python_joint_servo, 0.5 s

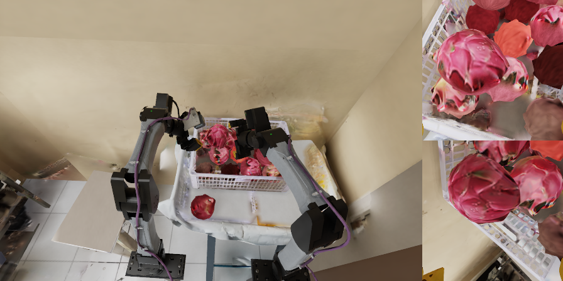R joints 21 97 96 -47 -10 93, 414 -37 264, 55 40 -73, -71 -23 -66, 92. L joints -1 108 108 -63 44 65, 434 110 263, 32 -70 -64, -94 -29 -16, 93. Camera -93 40 885, 62 2 -78, 5 -100 2
right.servo_j([0.370, 1.689, 1.672, -0.819, -0.176, 1.616])
right.gripper.move(0.092)
left.servo_j([-0.012, 1.888, 1.892, -1.095, 0.769, 1.140])
left.gripper.move(0.093)

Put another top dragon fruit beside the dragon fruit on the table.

right.servo_j([0.364, 1.773, 1.770, -0.889, -0.131, 1.672])
right.gripper.move(0.093)
left.servo_j([-0.025, 2.048, 2.127, -1.217, 0.762, 1.198])
